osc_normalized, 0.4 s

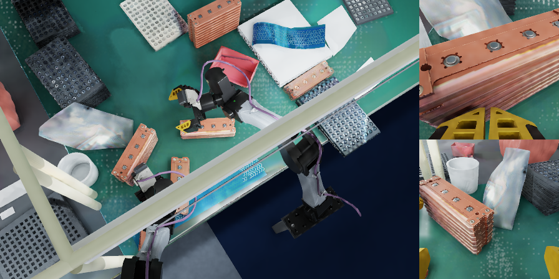R 500 -78 169, 31 91 -28, 95 -31 7, 92. L 406 121 86, 90 8 -43, 8 -100 -2, 0. Camera 58 72 1349, 25 -16 -96, -53 -85 0

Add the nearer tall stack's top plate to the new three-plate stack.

[0.173, 0.302, -0.014, -0.004, -0.041, 0.275, -1.00, 0.000, 0.000, 0.000, 0.000, 0.000, 0.000, 1.00]
